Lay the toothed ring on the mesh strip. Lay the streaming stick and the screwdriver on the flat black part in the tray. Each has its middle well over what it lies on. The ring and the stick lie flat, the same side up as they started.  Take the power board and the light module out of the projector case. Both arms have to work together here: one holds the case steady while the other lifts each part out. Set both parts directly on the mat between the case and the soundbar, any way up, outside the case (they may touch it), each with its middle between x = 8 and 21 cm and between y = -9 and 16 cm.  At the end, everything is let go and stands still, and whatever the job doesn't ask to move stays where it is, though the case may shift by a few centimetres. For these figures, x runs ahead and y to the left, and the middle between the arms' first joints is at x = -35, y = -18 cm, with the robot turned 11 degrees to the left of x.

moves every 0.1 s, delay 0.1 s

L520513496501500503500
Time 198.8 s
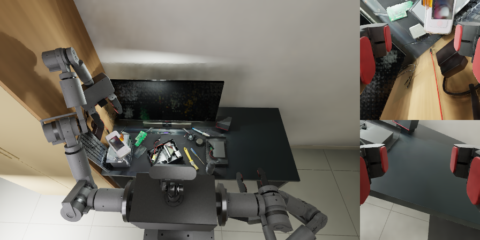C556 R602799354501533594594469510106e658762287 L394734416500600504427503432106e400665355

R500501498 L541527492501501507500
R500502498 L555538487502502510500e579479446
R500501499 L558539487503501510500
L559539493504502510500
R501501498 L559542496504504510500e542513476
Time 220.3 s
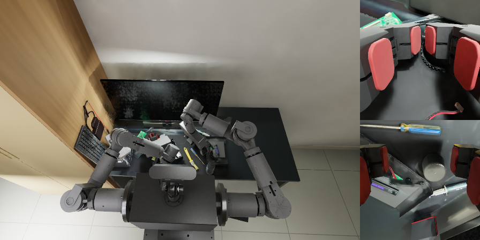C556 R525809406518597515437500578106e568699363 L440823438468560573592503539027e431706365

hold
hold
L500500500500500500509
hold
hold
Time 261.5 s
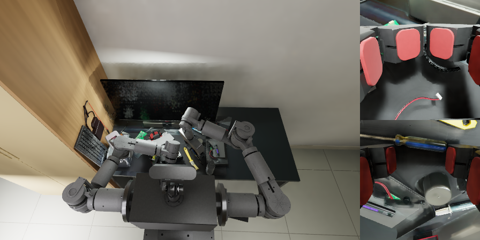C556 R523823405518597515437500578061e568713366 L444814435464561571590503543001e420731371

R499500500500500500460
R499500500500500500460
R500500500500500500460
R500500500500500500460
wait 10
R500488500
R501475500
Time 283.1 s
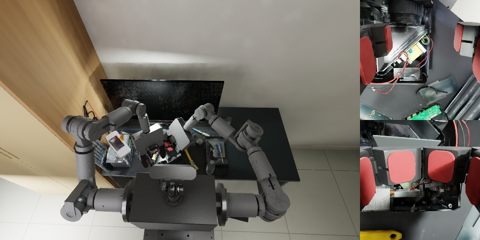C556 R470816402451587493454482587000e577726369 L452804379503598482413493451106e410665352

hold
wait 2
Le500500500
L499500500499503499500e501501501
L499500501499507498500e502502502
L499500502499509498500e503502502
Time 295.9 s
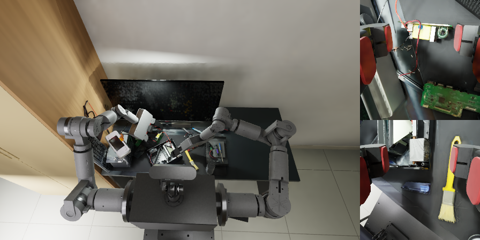C556 R497804394459590512582531547106e610711368 L453814431533593517463530412106e407668357

L500482500
L500479500
L500479500
L500482500
L500485500
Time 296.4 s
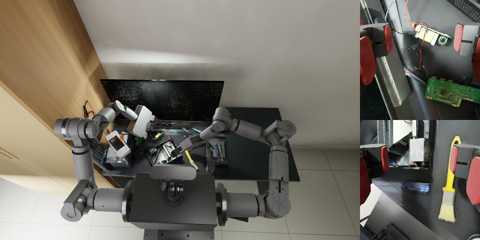C556 R497804394459590512582531547106e610711368 L453804431533593518463530412106e408665353

L500492500
L500498500
hold
hold
hold
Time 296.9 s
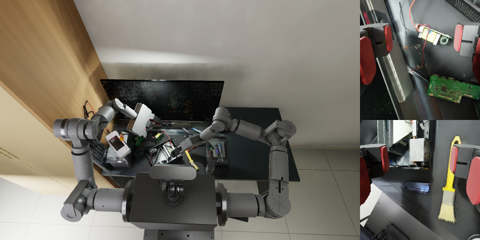C556 R497804394459590512582531547106e610711368 L453802431533593518463530412106e409663352

hold
L504497484495499502460
L508494468489497503460
L512494456486496504460
L514495452486496504460
L518499451486497504493e513505498
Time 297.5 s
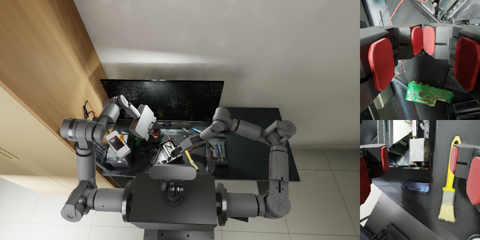C556 R497804394459590512582531547106e610711368 L457800414527596502467511406018e417665350

L522502453487496504485e509507502
L524508455488496503500
L526511457489497503500
L519518470492498502500
L511524483496499501500e495511513
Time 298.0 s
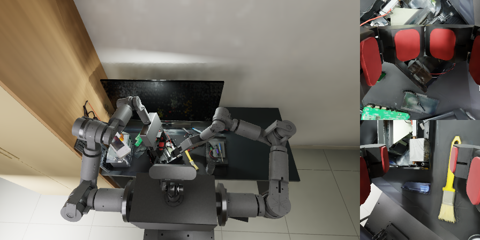C556 R497804394459590512582531547106e610711368 L469804392521596483472489404001e424669350

L504520494e486507513
L501514498
L500507500
L500502500
hold
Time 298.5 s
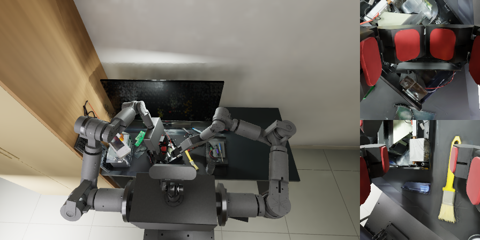C556 R497804394459590512582531547106e610711368 L469810391520596483473488404001e422672354

hold
L500501500
L500502500
L500502500
L500503500e487502507
L500503500e485502509
L499503499
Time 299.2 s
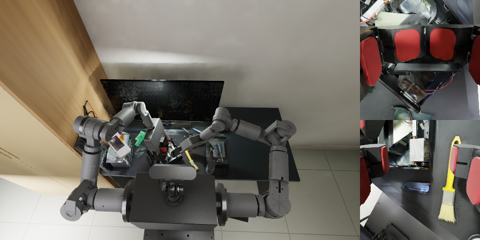C556 R497804394459590512582531547106e610711368 L469812390520596482473488404001e420672355

L500502500
hold
L500502500e492503505
L500503500e490503507
L499503500
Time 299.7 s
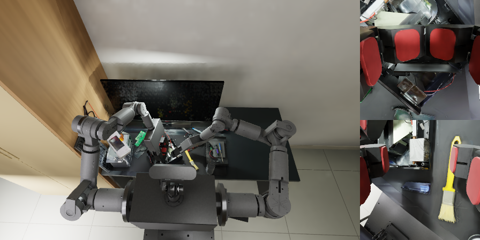C556 R497804394459590512582531547106e610711368 L469813390520596482473488404001e417672357

L499502500
L500502500
L500503500
L500503500e493504505
Le492504506
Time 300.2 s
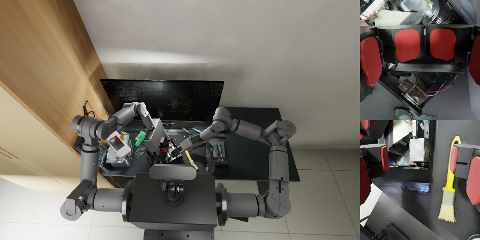C556 R497804394459590512582531547106e610711368 L469814390520596482473488404001e416673358

L499502499
L500502500
L500503500
L500503500
L500503500
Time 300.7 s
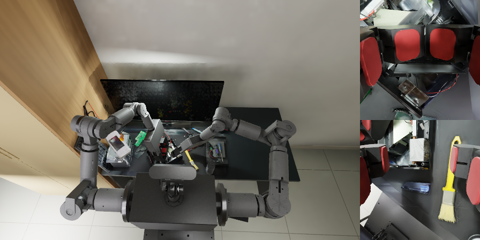C556 R497804394459590512582531547106e610711368 L469815390521596482473488404001e413674359

L500502500e494504505
L500500500
hold
hold
hold
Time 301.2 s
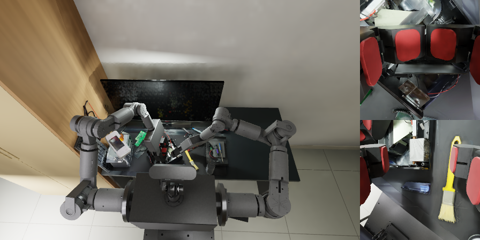C556 R497804394459590512582531547106e610711368 L470815391521596483473489404000e412674360

hold
L501501500
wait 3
L500501500
hold
hold
L499501499
L500501499
L500501500
hold
L500501499
hold
L499501499
L499502499
hold
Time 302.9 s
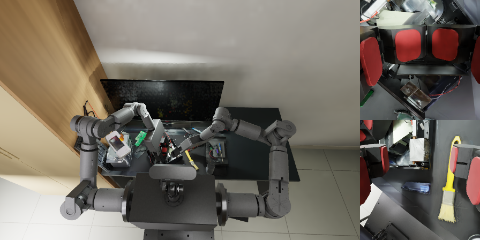C556 R497804394459590512582531547106e610711368 L470815391521596483473489404000e412675360

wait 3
R497508501500500500460
R494517503500500500460 L500502499
R492520503500500500488 L500502499
R492519502
R494514501500500500512
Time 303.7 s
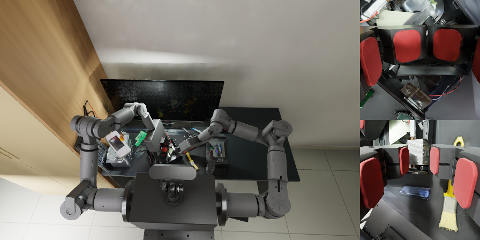C556 R494812395459590512582531547059e608714369 L470816391521596483473489404000e412675360

R496509501
R496507501
R496507501
R498506501 L499501499
R499504500 L499501499
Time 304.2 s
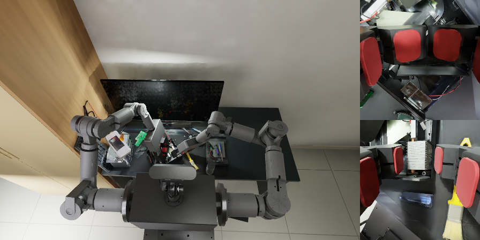C556 R492815395458590512582532548057e606717370 L470816391521596483473489404000e412675360

L499501499
L499502499
L499502499
L498501498
hold
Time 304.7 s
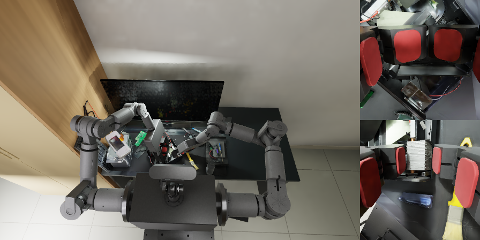C556 R492816395458590512582531548054e605717370 L470816392522596483473489404000e412675360

L497502499
hold
hold
L499501499
R500500500500500500460 L499502499
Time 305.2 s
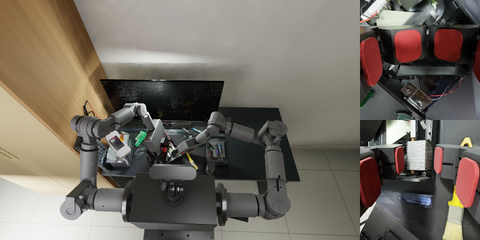C556 R492816395458590512582531548055e605718370 L470816391521596483473489404000e412675360

R499500500500500500460
R498500499500500500471
R498499499500500500489
R497500499500500500494
R497500499500500500494 L500501500
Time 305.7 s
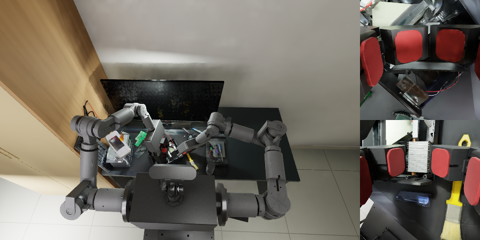C556 R492817395460591512582530548014e605718370 L470816391521596483473489404000e412675360

R497500499500500500494
R497499499 L500501500
R498499499
R498500499 L500501500
hold
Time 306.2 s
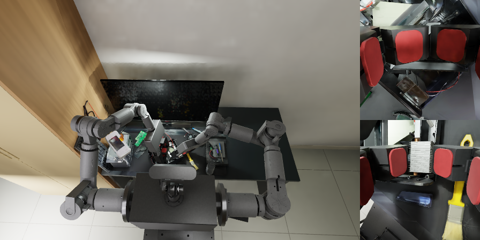C556 R492817394460591512582530548012e604717370 L470816391521596483473489404000e412675360

L499501500
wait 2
R499497500 L500501500
R499494500
R500494500
R500494500500500500493
R500493500500500500493 L497507498
R500494500500500500493 L497508498
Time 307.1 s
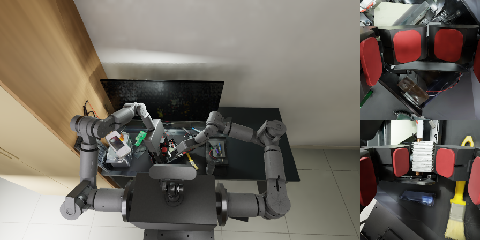C556 R492815394460591512583530547015e604716370 L470816391522596483473489404000e412675360

R499494500 L497505497
R500494500 L496503497
R500492500 L495501498
R499491501 L497500499
R500489500
